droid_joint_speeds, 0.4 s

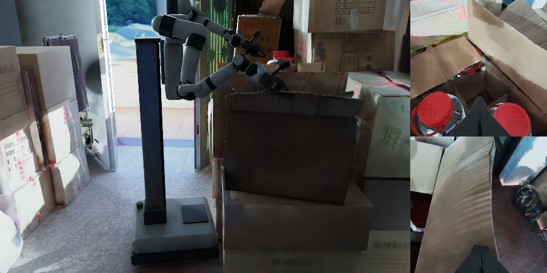R joints 16 16 40 -137 -8 65 -22, 467 -508 1023, 72 -48 -51, -38 -88 28, 0. L joints -53 71 -64 -117 66 4 -6, 540 115 1104, 65 -64 -41, -70 -71 0, 0. Torso joints 709. Base. Camera -63 -1870 1370, 13 93 -34, 99 -14 0

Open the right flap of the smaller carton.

[0.05, -0.11, 0.10, 0.12, 0.05, -0.21, 0.00, 1.00, 0.00, 0.00, 0.00, 0.00, 0.00, 0.00, 0.00, 1.00, 0.000, 0.000, 0.000, 0.000]
